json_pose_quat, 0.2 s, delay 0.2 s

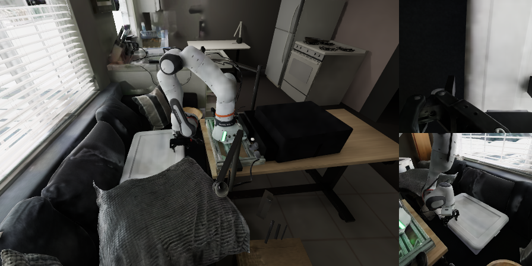R 287 -80 146, 0 0 -100, 100 0 0, 87. Camera 253 974 1078, -8 -80 -59, -99 10 0
{"arm": {"position": [0.287, -0.080, 0.146], "rotation": [0.002, -0.708, -0.706, -0.001], "gripper": 0.087}}

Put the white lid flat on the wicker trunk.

{"arm": {"position": [0.288, -0.079, 0.145], "rotation": [0.000, -0.708, -0.707, -0.002], "gripper": 0.084}}
